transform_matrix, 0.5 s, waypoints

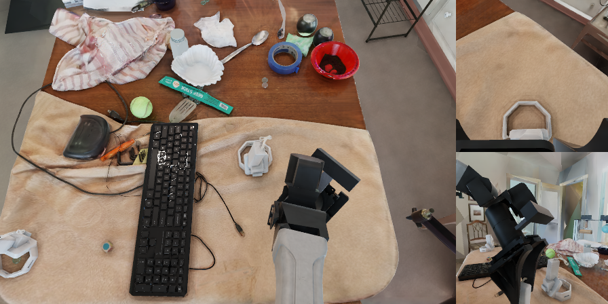R 240 -228 107, 17 -63 -76, -92 -37 9, 54. Camera 155 -3 767, 38 -14 -91, -35 -94 0
matrix: 0.339 -0.924 0.175 0.240 -0.683 -0.370 -0.630 -0.228 0.647 0.094 -0.757 0.107; gripper: 0.054

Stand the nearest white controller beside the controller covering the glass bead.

matrix: 0.360 -0.913 0.189 0.242 -0.680 -0.396 -0.617 -0.227 0.638 0.094 -0.764 0.096; gripper: 0.000
